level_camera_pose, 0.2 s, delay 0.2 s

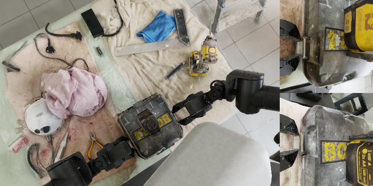R 151 1060 102, -52 80 -29, -50 -1 87, 34. L -41 1064 -10, 49 81 31, 51 2 -86, 34. Camera 1076, 0 98 19, 100 0 0
R538765275448580471450499587034 L490766247549581531551502414034

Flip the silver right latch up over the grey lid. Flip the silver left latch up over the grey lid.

R538764276472595485450499586000 L489764247525595517550502414000
